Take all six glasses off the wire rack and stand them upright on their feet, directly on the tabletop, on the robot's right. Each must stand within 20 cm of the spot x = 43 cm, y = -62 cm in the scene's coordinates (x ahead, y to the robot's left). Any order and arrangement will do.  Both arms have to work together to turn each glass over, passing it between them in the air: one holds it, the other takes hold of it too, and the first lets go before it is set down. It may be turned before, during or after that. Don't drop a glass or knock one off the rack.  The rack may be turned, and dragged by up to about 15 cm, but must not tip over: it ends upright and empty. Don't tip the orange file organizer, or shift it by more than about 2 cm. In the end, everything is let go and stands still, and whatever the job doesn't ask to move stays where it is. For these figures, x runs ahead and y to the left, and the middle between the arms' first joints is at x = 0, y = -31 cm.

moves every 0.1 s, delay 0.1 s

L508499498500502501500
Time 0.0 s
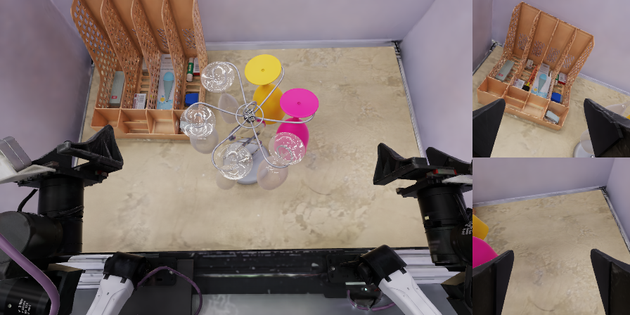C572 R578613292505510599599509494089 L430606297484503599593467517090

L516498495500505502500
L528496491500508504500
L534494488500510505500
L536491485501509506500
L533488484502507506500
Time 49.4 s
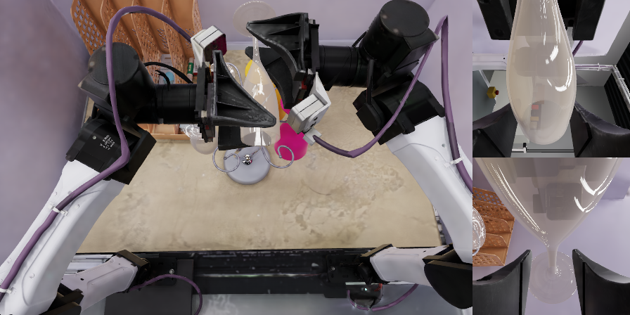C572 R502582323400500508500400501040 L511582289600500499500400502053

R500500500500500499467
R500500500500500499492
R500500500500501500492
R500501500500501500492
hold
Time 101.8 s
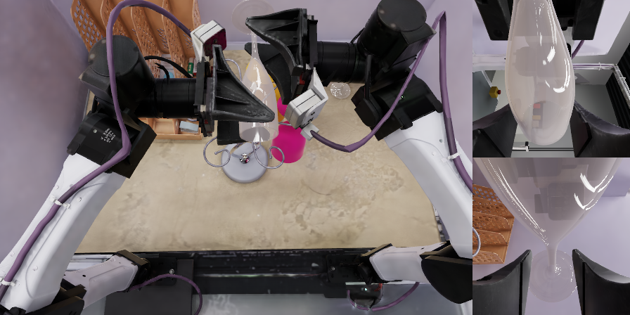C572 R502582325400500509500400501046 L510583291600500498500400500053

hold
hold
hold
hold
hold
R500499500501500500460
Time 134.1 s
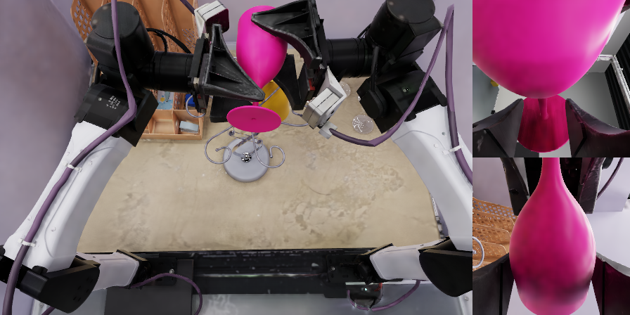C572 R504582323400500496500400501079 L508582298599500488500400501047

L500501501500500500460
L500500501500500500460
L500500500500500500465
L500500501500500500491
L500500501500500500492
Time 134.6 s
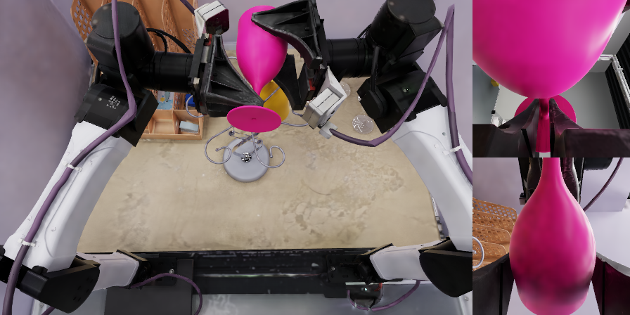C572 R504582323400500496500400501079 L508582298599500487501400501009

L500500500500500500492
R500500500501500500514
R500500500501500500511
R500500500501500500511
hold
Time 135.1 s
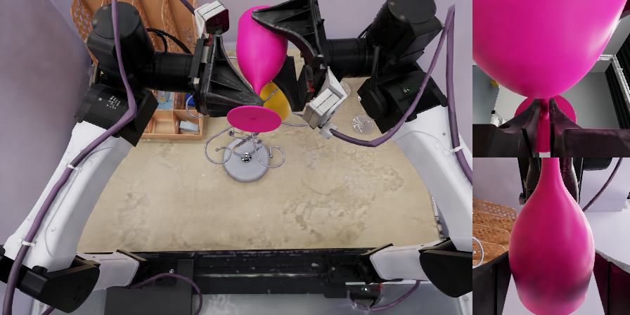C572 R504582322400499496501400501088 L508583298599500487501400501009

R500502501
R499502502
R499502501
R501502502 L490500502
R502502502 L480500503
R504502502499501499500 L471503494503499500492
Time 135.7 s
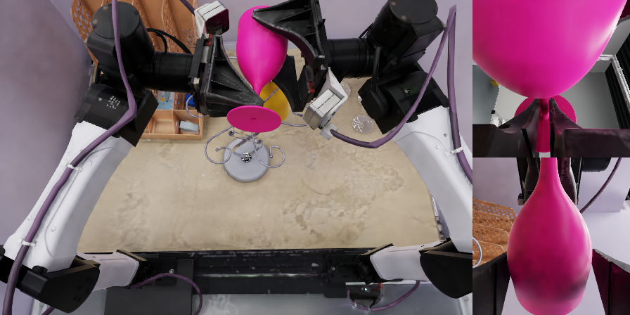C572 R504581322400499496501400500088 L508583298599500487501400501009

R505502502 L466506483506498499492
R506502502 L477509466510497499492
R507500502 L490508454513496499492
R507498502501502500500 L502508450515496499492
R506498502 L505507465512496499492
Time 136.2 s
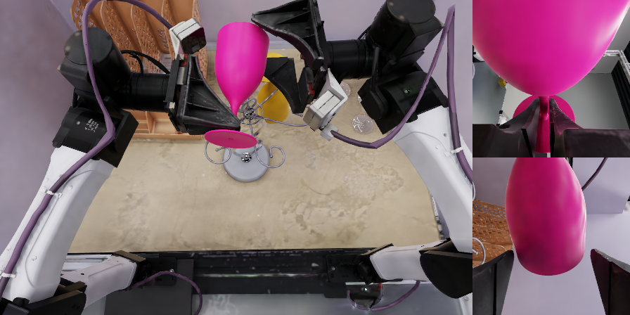C572 R504582322400500495500400501089 L500586291600501491500400494009

R507499503 L509511469512495499492
R508500503 L511516473512493500492
R508501504499503500500 L515521468514492500492
R508500504 L511513473513493499492
R507499503 L511512475515492499492
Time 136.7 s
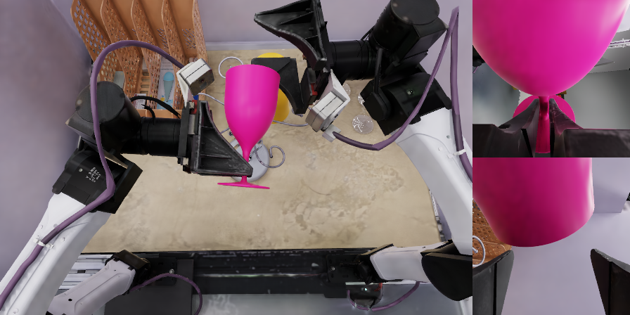C572 R505582321400500496500400500089 L505592275600503493501402481009

R507498503 L512516478515491499492
R507499504 L517523474516491500492
R506500504 L512518480514493500492
R506500504 L513516484516491499492
R506499503499502500500 L515519487517490499492
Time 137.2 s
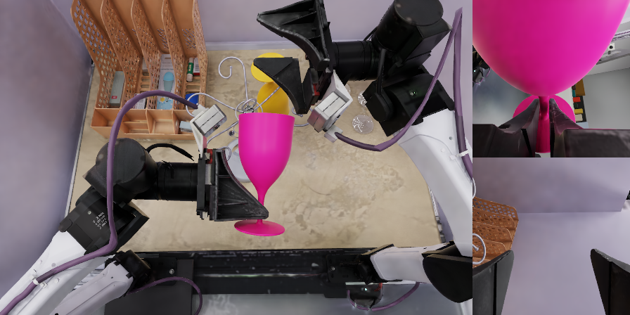C572 R506582321400500497500400500089 L510599263600504498503406467009

R507499503 L520527483518489499492
R507499503 L515518488516491498492
R507500503499503500500 L517514495518489497492
R507500503 L520512500520488496492
R507500503 L525517496522488496492
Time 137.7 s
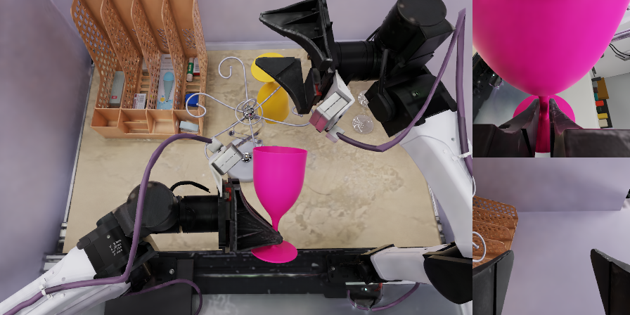C572 R507582321400500498500400500089 L517611254599509504510412454009

R508499504 L530520496522490497492
R508500504 L533519505522488496492
R508501504 L537518512522487496492
R506501504 L526508513518489495492
R506500503499502500500 L527503515517490494492
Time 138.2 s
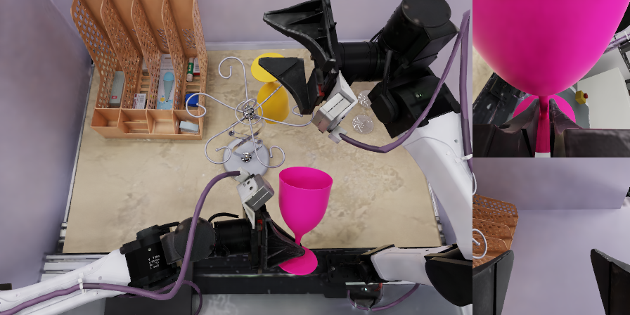C572 R508582322400500499500400500089 L529625250598513512518425437009

R506500503 L528499517517490493492
R507500503 L536503516518491494492
R507499503 L529502512515493495492
R507499504499503500500 L529498515515493494492
R506500503 L531489519515493492492
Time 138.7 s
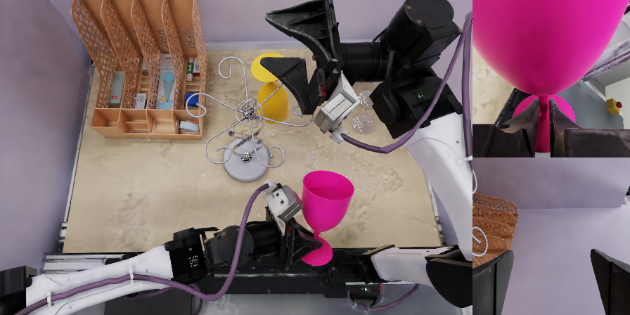C572 R509582322400500500500400500089 L539636253596516521526437427009

R507500503 L537489521517493491492
R506500503 L531486516514495491492
R507501504 L530486518514495491492
R507501504 L531484520514495491492
R507501504499503500500 L537485524515494491492
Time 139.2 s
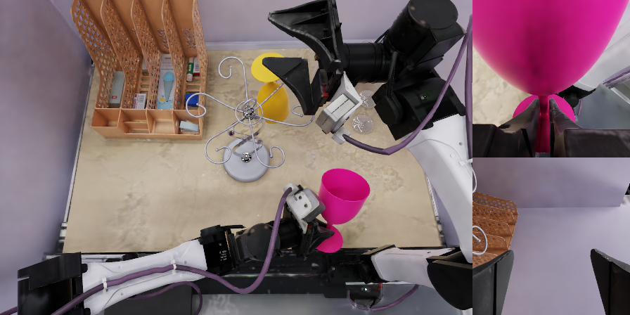C572 R510581321400500500500400500089 L550644259595516528532449420009

R506500504 L530486520512495491492
R506500503 L526491522512495492492
R506499503 L526490525512496492492
R507500504 L531491530513495491492
R507500505 L525489526511496492492
